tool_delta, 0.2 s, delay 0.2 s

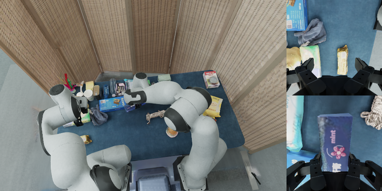R -93 1150 583, -18 98 -10, 44 -2 -90, 47. L -405 964 402, 0 100 0, 20 0 -98, 85. Camera 1253, -2 87 50, 100 3 0

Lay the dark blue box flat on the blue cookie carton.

R437443515505498514460 L500500500500500500500
